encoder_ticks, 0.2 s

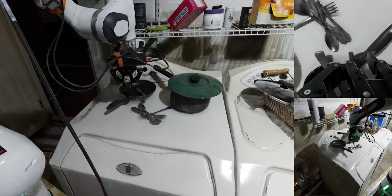R joints 5 -8 -1 -135 6 131 -34, 492 46 126, 2 8 -100, -58 81 5, 28. Camera -18 -369 456, 73 46 -51, 50 -86 -6
2099,1961,2036,513,2111,3534,1657,28

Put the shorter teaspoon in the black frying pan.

2081,2002,2007,535,2074,3539,1503,28
